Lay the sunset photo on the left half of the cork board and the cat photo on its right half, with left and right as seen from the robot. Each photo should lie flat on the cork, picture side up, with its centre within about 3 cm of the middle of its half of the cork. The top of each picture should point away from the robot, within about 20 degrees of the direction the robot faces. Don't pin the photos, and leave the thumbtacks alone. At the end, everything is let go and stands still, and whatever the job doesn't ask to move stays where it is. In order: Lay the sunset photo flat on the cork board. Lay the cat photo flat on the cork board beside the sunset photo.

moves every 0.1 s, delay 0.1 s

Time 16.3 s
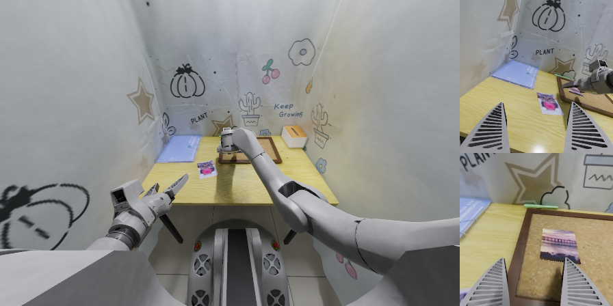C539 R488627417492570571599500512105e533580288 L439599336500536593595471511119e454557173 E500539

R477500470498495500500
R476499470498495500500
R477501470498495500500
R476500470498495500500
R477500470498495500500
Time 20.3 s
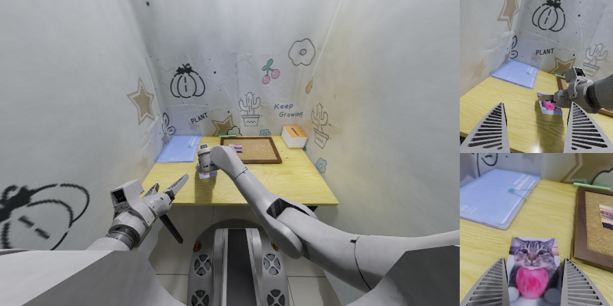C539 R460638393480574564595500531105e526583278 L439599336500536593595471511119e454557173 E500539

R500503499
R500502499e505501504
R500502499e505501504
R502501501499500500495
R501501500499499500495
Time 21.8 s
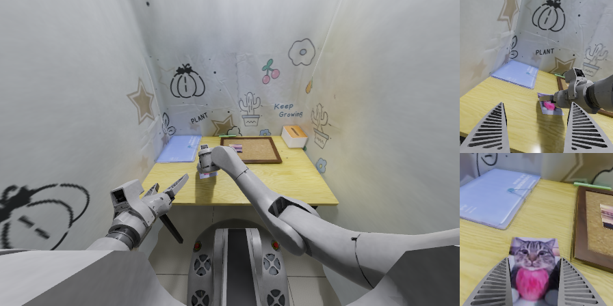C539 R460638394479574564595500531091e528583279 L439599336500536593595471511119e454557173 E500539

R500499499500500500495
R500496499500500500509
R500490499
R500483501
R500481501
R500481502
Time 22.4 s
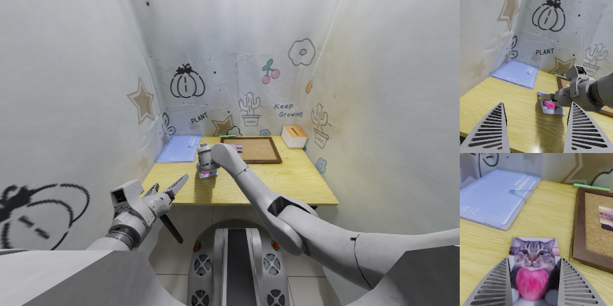C539 R460634393479575563595500531091e527583279 L439599336500536593595471511119e454557173 E500539

R500487503
R500492503
R500495503
R501495503
R501496503
R501496503
R501497503
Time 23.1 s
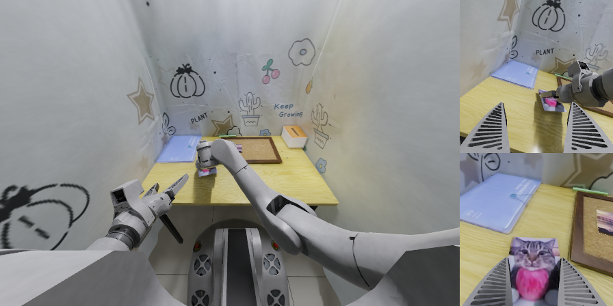C539 R459631393479575563595500532091e526582279 L439599336500536593595471511119e454557173 E500539

R501498502
hold
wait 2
R507495504
R513491507500501500500
R523493512500502499500
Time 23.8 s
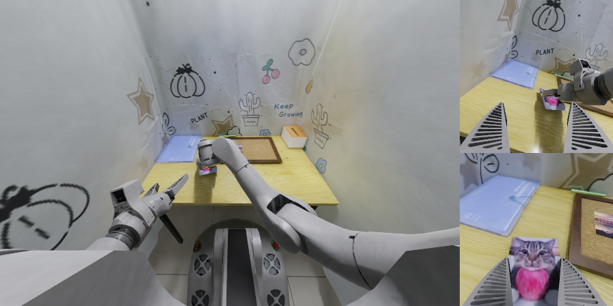C539 R462629395479574564595500530091e527582280 L439599336500536593595471511119e454557173 E500539

R528495514500503499500
R532498516500503499500
R532500516500503500500
R532501516500503500500
R532501516500503500500
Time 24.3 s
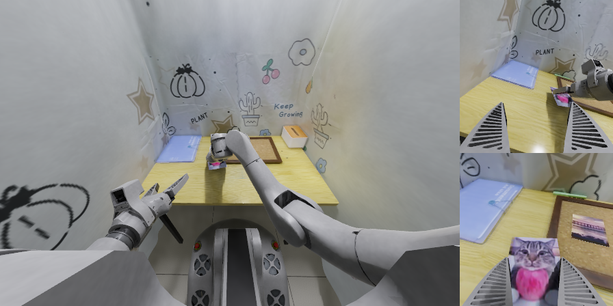C539 R477628403483574565597500525091e531582284 L439599336500536593595471511119e454557173 E500539

R531500516500503500500
R532500516500503499500
R531500516500503499500
R531501516500503500500
R532502515499503500500
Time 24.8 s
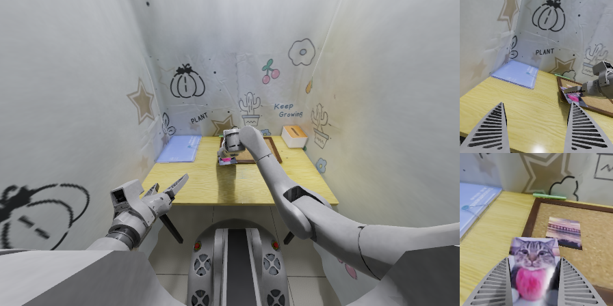C539 R493628411487574566598500519091e537582288 L439599336500536593595471511119e454557173 E500539

R532501516499503500500
R531501516500503500500
R532501516500503499500
R533501516500503499500
R532499517500503500500
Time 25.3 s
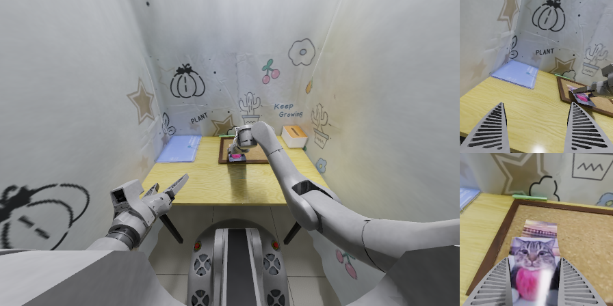C539 R509628419492575566599499513091e543581293 L439599336500536593595471511119e454557173 E500539

R532500517500504500500
R532500518500504500500
R532500518500503500500
R534499518501503500500
R535498518501504500500
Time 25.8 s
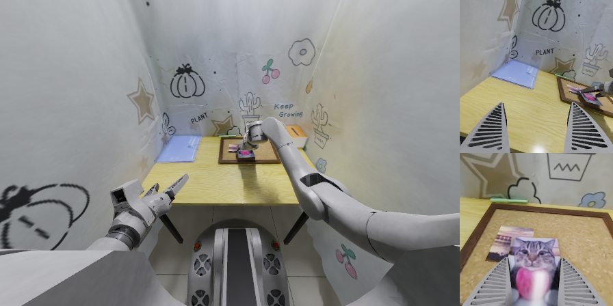C539 R524628427495575566600500508091e550578298 L439599336500536593595471511119e454557173 E500539

R535499518500504500500
R535499519500504500500
R535499519501504499500
R533499517501504499500e519491510
R528499515500503499500e518491510
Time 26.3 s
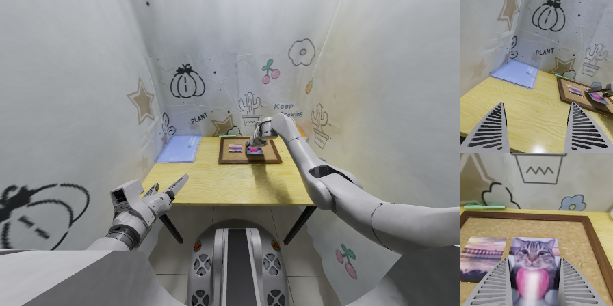C539 R539628435498575566600501502091e556575303 L439599336500536593595471511119e454557173 E500539

R526498513500503499500
R518502510
R511507506
R511507505501501500500
R509506504
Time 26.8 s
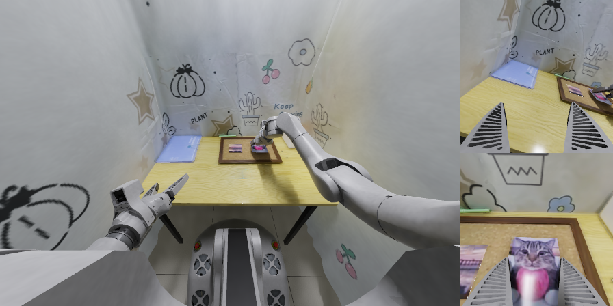C539 R547630440500575567600501499091e561572306 L439599336500536593595471511119e454557173 E500539

R507506502500501499500
R504508500
R502506501
R500505501
R500505501
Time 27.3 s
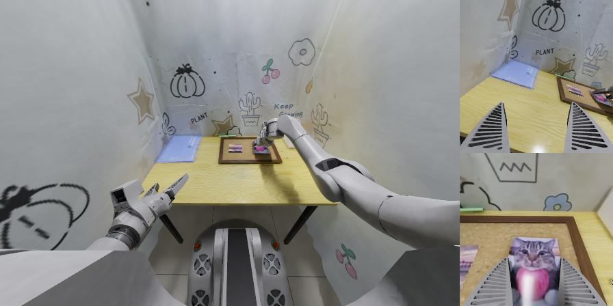C539 R549632440501575566600500498091e562572306 L439599336500536593595471511119e454557173 E500539

R501506501
R501504500
R501502500
hold
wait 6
R500500500500500500515
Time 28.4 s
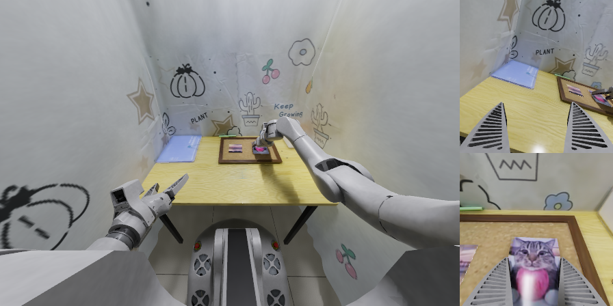C539 R549633441501575567600500498091e562572306 L439599336500536593595471511119e454557173 E500539

R500500500500500500515
R500499500500500500510
hold
R500492499
R500484499
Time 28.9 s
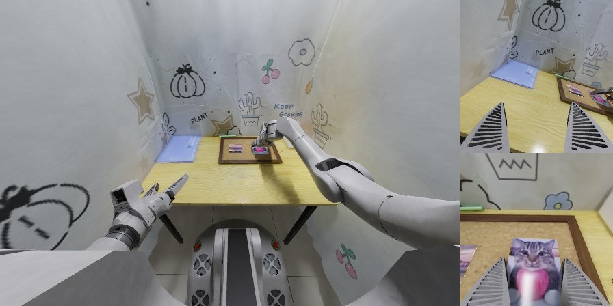C539 R549633441502574567600499498104e562573305 L439599336500536593595471511119e454557173 E500539

R499477491501498500500
R498473484502496501500
R500480475503495500500
R501485471503494500500
R500489470502494500500e528516478
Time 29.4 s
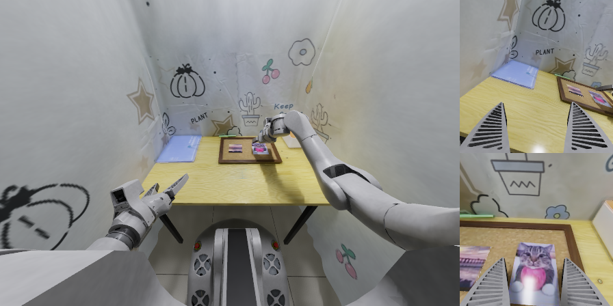C539 R548620433496571570600500505104e568577301 L439599336500536593595471511119e454557173 E500539

R502489471502495500500e530512479
R506490477503496499500
R504492482502497499500
R501498488
R501500495e508500497
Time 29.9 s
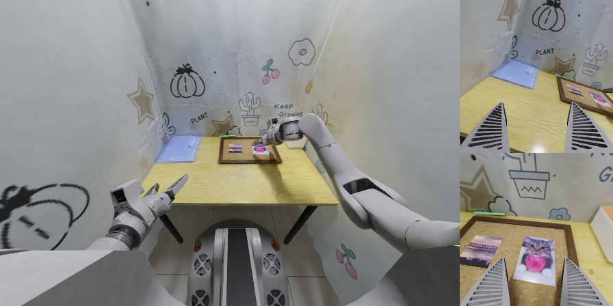C539 R548616424492568573599500511104e577582293 L439599336500536593595471511119e454557173 E500539

R501501498e507499499
R503499500
R501498500
hold
hold
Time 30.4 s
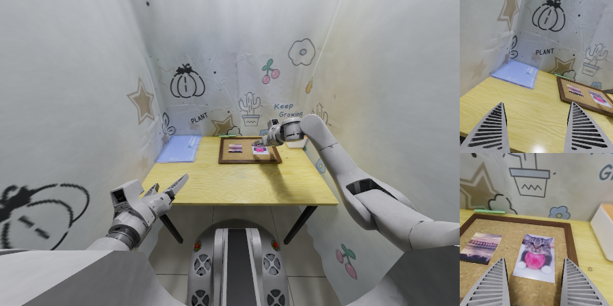C539 R549616423492569572599500511104e578582293 L439599336500536593595471511119e454557173 E500539

hold
hold
hold
hold
hold
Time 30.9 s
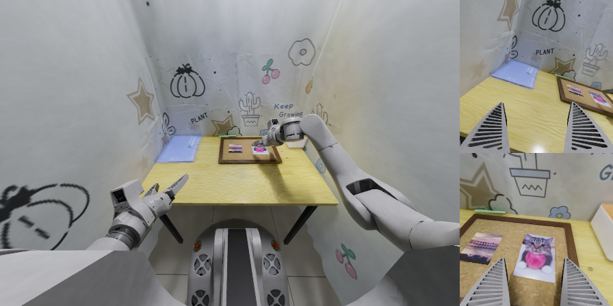C539 R549616423492569572599500511104e578582293 L439599336500536593595471511119e454557173 E500539

hold
hold
hold
hold
hold
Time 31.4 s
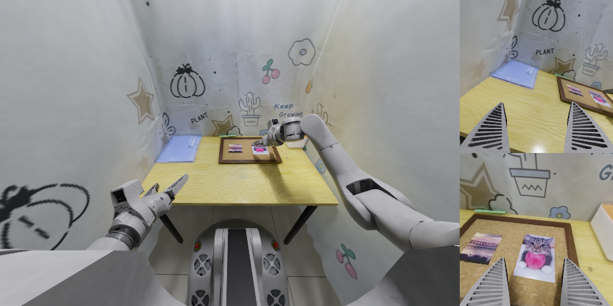C539 R549616423492569572599500511104e578582293 L439599336500536593595471511119e454557173 E500539

hold
hold
hold
hold
hold
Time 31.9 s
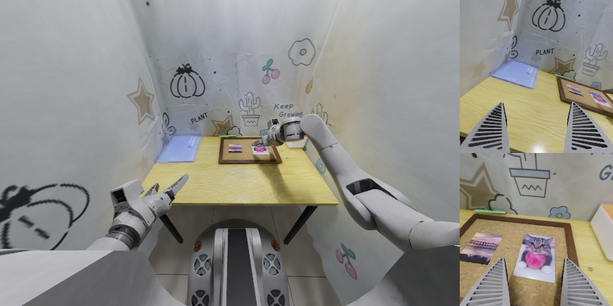C539 R549616423492569572599500511104e578582293 L439599336500536593595471511119e454557173 E500539

done
